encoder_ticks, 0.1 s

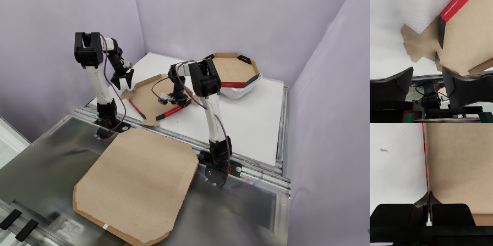R joints 50 124 96 -65 -9 -100, 264 5 18, -16 6 -99, 49 87 -2, 1. L joints 24 98 69 -64 12 7, 242 381 65, 3 -21 -98, 29 -93 21, 71. Camera -439 -318 735, 61 26 -74, 40 -92 0
2620,3463,3145,1310,1945,905,1,2323,3160,2833,1318,2181,2129,71

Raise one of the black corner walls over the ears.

2620,3463,3145,1310,1945,905,0,2350,3149,2826,1309,2197,2170,70
